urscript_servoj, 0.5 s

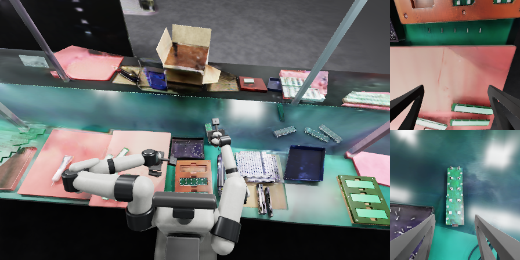R joints -7 15 -10 -109 24 65 10, 570 -141 126, 67 13 -73, 20 -98 1, 55. L joints -53 72 -75 -142 -6 59 -58, 291 173 168, -5 -1 -100, -100 -1 5, 89. Camera -154 -23 1235, 56 0 -83, 4 -100 3
servoj([-0.1282, 0.2576, -0.1812, -1.9080, 0.4254, 1.1310, 0.1735]) # right
rq_move(100) # right
servoj([-0.9271, 1.2580, -1.3050, -2.4710, -0.0966, 1.0227, -1.0137]) # left
rq_move(2) # left

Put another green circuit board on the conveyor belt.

servoj([-0.0381, 0.7359, -0.3215, -2.3432, 0.4601, 1.1504, -0.1608]) # right
rq_move(97) # right
